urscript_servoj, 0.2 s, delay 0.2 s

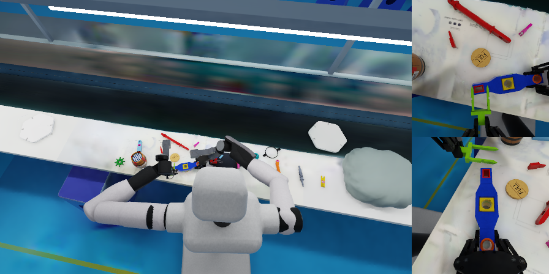R joints 42 13 -65 -70 3 22 58, 369 135 34, -14 63 -77, 98 21 0, 28. L joints -18 71 41 -130 -138 34 78, 283 269 105, 14 3 -99, 8 -100 -2, 13. Camera -113 34 1297, 47 3 -88, 2 -100 -2
servoj([0.7354, 0.2234, -1.1310, -1.2303, 0.0444, 0.3923, 1.0148]) # right
rq_move(154) # right
servoj([-0.3163, 1.2463, 0.7190, -2.2612, -2.4166, 0.6010, 1.3656]) # left
rq_move(206) # left

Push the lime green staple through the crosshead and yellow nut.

rq_move(255) # right
servoj([-0.8885, 1.0454, 1.5697, -2.3431, -2.2957, -0.0187, 1.3877]) # left
rq_move(255) # left
